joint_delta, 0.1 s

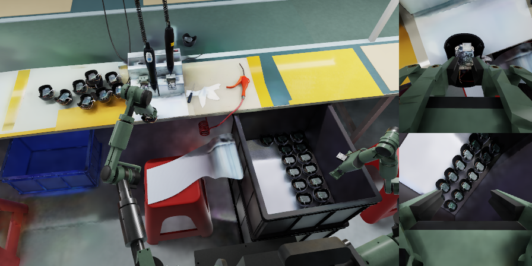R joints 137 -51 -80 -117 63 142 1, 408 -443 -56, 29 2 -96, 62 -76 17, 75. L joints 4 63 -51 -48 -58 95 -7, 757 408 47, 37 -13 -92, -34 -94 0, 23. Camera -103 277 1127, 55 -8 -83, -14 -99 0

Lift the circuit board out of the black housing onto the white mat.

L495500501504499503502494
